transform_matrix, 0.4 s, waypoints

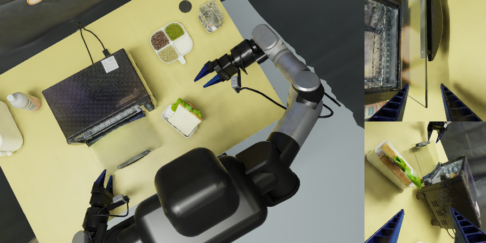R 340 -231 178, -8 92 -39, 41 39 83, 71. L 217 283 58, 65 -54 -53, -62 1 -78, 52. Camera 171 -48 1347, 7 -4 -100, -50 -87 0
right matrix: -0.910 0.407 -0.083 0.340 0.091 0.389 0.917 -0.231 0.405 0.826 -0.391 0.178; gripper: 0.071
left matrix: -0.433 -0.621 0.654 0.217 -0.840 0.014 -0.543 0.283 0.327 -0.784 -0.527 0.058; gripper: 0.052

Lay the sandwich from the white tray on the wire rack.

right matrix: -0.949 0.058 -0.311 0.310 -0.216 0.599 0.771 -0.205 0.231 0.799 -0.556 0.170; gripper: 0.070
left matrix: -0.434 -0.619 0.655 0.217 -0.840 0.015 -0.543 0.283 0.326 -0.785 -0.526 0.058; gripper: 0.050
